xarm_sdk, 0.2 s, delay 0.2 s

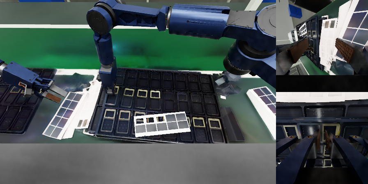R 351 122 68, 2 7 -100, 99 -10 1, 11. L 287 306 128, -16 -72 -68, 4 68 -73, 64. Base. Head 0 57. Camera 22 2 570, 55 1 -84, 0 -100 -1
right.set_servo_cartesian([350.5, 122.0, 67.8, 179.5, -4.2, 84.3])
right.set_gripper_position(121)
left.set_servo_cartesian([286.9, 306.1, 127.5, -132.9, -4.6, 172.0])
left.set_gripper_position(726)
base.move(0.0, 0.0, 0.0)
head.move(0.0, 57.3)

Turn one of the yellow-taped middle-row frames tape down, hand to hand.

right.set_servo_cartesian([333.3, 117.0, 112.1, 178.3, -18.9, 81.6])
right.set_gripper_position(48)
left.set_servo_cartesian([294.3, 270.9, 154.0, -118.1, -4.6, 168.8])
left.set_gripper_position(742)
base.move(0.0, -0.2, 0.0)
head.move(0.0, 57.2)
